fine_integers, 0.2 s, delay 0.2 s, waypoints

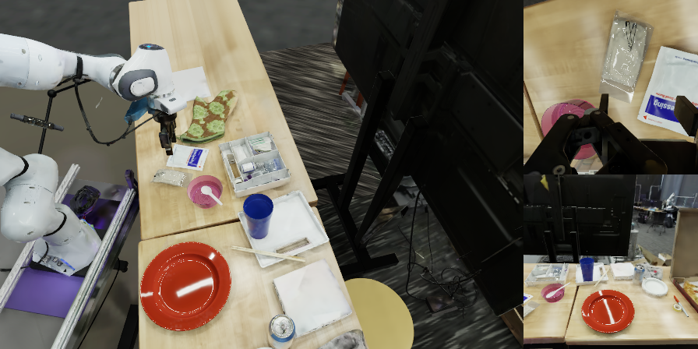R 261 320 123, 4 -23 -97, -20 95 -23, 69. Camera 691 -419 1035, -10 59 -80, 99 16 0
26119,31957,12339,-3126,30862,-3682,6921

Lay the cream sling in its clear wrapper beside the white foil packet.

26151,31760,12539,-3108,30849,-3696,6952
